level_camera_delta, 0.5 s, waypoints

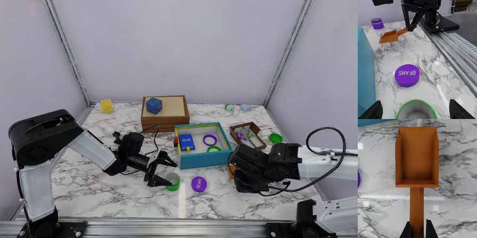R 233 584 318, -9 95 28, 100 9 0, 13. L -20 577 362, 94 27 -22, -24 5 -97, 77. Camera 658, 1 64 76, 100 -1 0

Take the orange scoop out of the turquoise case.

R498517503503500502487 L500500500500500500501
